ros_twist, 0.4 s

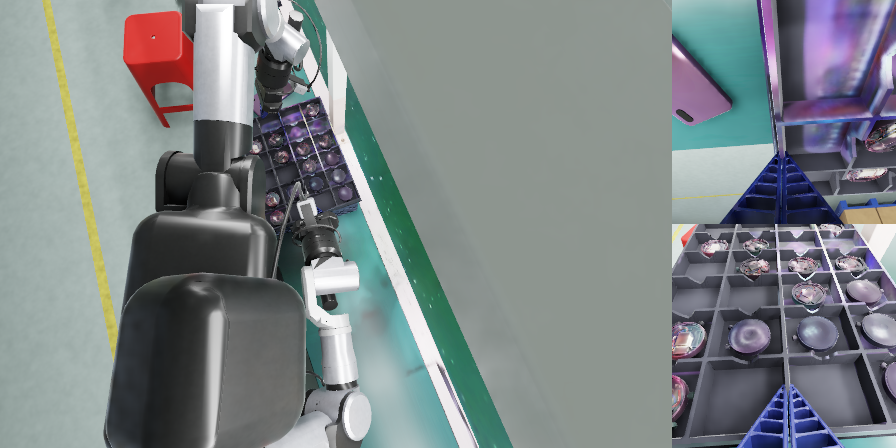R 115 303 99, -21 81 -55, 95 29 7, 4. L -34 596 98, -29 -13 -95, 31 -95 4, 3. Camera 182 20 1007, 0 25 -97, 100 -1 0

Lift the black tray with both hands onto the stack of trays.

right_twist: {linear: {x: 0.001, y: 0.003, z: -0.017}, angular: {x: 0.00, y: 0.00, z: 0.00}}
right_gripper: {position: 0.000}
left_twist: {linear: {x: 0.000, y: 0.003, z: -0.016}, angular: {x: 0.00, y: 0.00, z: 0.00}}
left_gripper: {position: 0.000}
